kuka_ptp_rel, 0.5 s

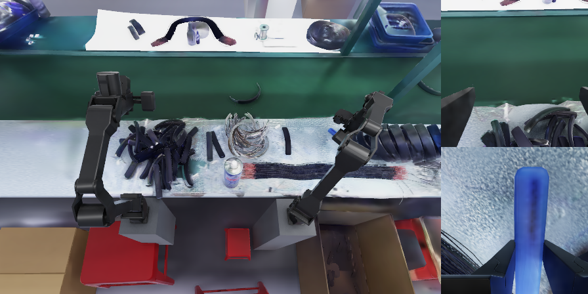R joints -36 118 99 -72 -4 -81, 320 -523 71, 2 8 -100, 70 -71 -5, 19. L joints 0 70 74 -43 0 0, 355 307 279, 78 1 -63, 1 -100 -1, 86. Camera -190 6 963, 46 -1 -89, 1 -100 2

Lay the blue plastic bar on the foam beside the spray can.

R: PTP_REL {A1 17.59, A2 -14.50, A3 -13.65, A4 1.41, A5 -0.70, A6 17.19}
R: GRIP(13.3)
